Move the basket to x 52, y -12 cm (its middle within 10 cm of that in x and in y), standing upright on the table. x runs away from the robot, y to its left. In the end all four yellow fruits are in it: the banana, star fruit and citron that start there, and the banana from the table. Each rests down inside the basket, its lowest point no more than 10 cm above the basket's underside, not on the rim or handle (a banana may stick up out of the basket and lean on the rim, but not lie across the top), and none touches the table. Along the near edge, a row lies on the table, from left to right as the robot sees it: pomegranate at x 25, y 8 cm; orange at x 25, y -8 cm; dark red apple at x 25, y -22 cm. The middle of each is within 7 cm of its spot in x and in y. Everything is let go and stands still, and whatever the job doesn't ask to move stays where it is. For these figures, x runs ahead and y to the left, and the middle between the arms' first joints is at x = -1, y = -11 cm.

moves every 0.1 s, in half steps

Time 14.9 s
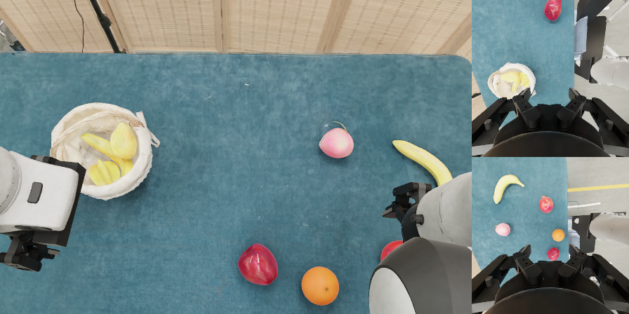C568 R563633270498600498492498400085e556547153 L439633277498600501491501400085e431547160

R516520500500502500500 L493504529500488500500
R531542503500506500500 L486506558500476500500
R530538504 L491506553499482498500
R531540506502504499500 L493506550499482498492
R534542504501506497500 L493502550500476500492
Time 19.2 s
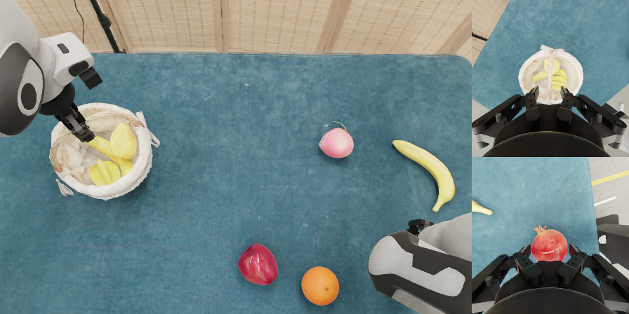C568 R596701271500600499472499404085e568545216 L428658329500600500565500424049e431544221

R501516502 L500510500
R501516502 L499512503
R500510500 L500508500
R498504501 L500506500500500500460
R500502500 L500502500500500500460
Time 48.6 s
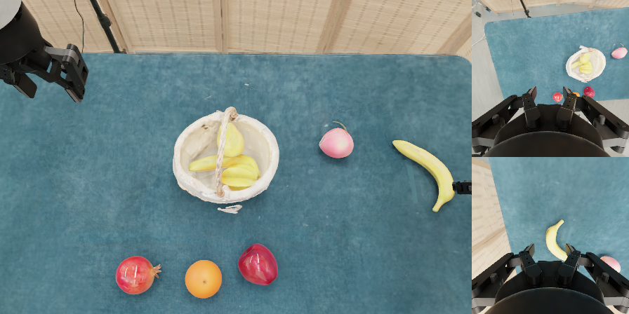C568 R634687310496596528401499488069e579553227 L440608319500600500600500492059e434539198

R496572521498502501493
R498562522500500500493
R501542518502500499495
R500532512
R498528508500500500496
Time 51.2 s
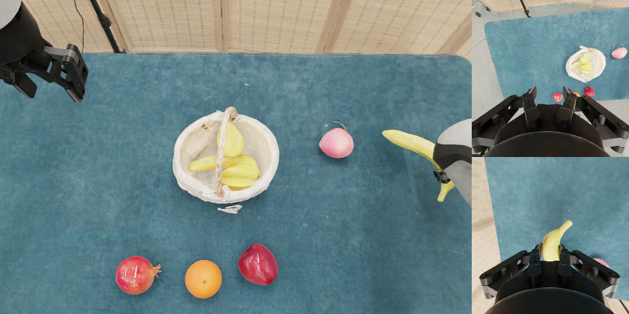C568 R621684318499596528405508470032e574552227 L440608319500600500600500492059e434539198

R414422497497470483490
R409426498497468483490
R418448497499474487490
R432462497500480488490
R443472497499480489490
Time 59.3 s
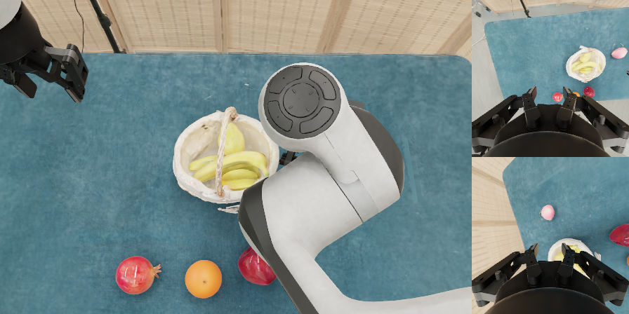C568 R533645323517592535474538411053e554540199 L440608319500600500600500492059e434539198

hold
hold
hold
hold
hold
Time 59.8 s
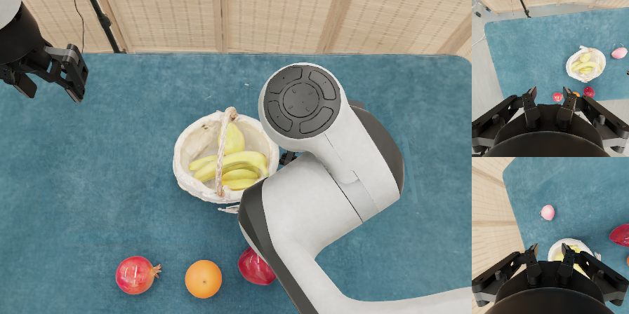C568 R533645323517592535474538412053e554540199 L440608319500600500600500492059e434539198

hold
hold
hold
hold
hold
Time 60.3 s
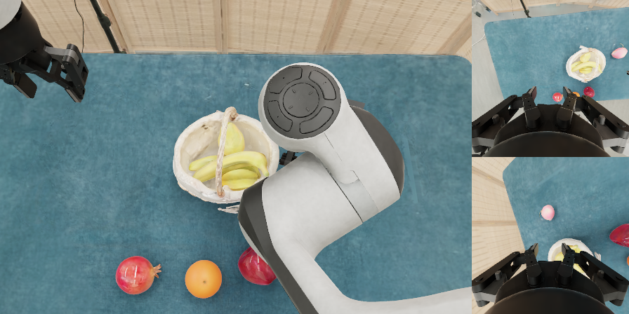C568 R533645323517592535474538411053e554540199 L440608319500600500600500492059e434539198

done
